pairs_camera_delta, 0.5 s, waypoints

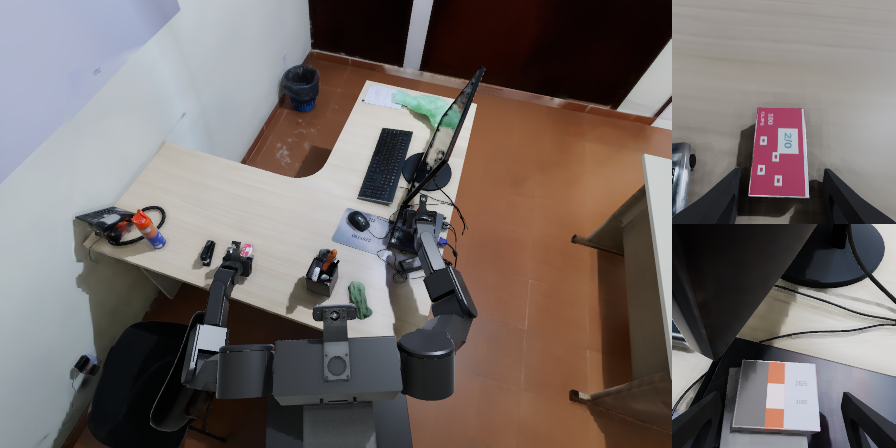R 321 -41 1514, 7 -36 93, 100 7 -5, 77. L -350 125 1480, 17 -36 92, 98 16 -12, 52. Camera 1321, -1 -54 -84

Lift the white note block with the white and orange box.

R: position x=-3 y=+6 z=+9 rotation rx=-0.9 ry=-0.6 rz=-0.7 grip=+1 | L: position x=-5 y=-12 z=-86 rotation rx=+0.0 ry=+0.3 rz=+0.3 grip=+1
